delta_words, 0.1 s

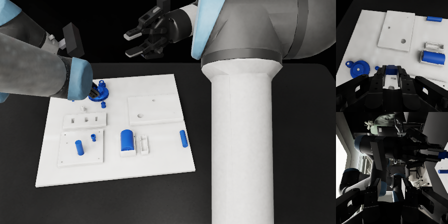R -78 450 687, -78 0 -62, 0 100 0, 38. L -190 569 661, 46 85 24, 30 10 -95, 19. Camera 697, 1 70 71, 100 -1 0

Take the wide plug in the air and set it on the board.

R right 0 close 1 L right 8 up 20 near 3 tipaway 4 ccw 3 tipright 9 close 19
